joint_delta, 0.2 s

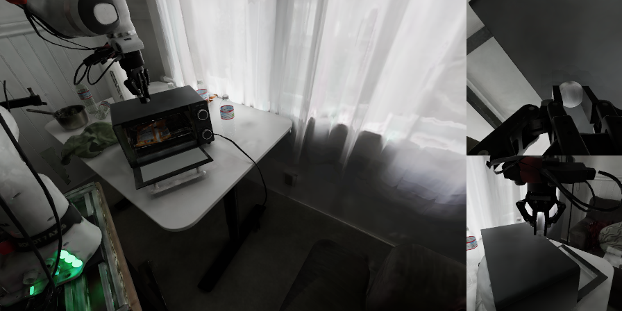R joints -1 -14 41 -139 9 130 78, 356 302 254, 2 -1 -100, 67 74 1, 27. Camera 197 -503 565, 42 65 -63, 81 -59 -7

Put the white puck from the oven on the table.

R477493473508506475501473
